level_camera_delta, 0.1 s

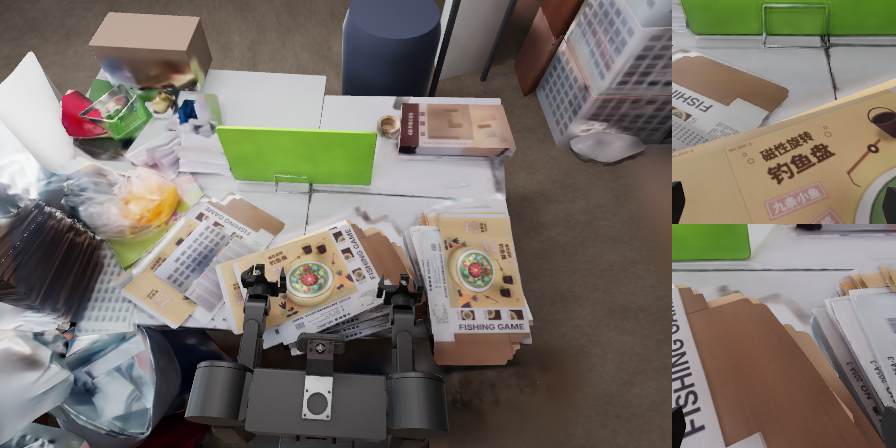R 218 1241 528, 5 36 93, 100 1 -5, 99. L -222 1244 561, 6 36 93, 100 0 -7, 99. Camera 1410, 1 86 51, 100 -1 0

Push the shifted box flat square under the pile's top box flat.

R500502500499497495490 L492502490495499495500
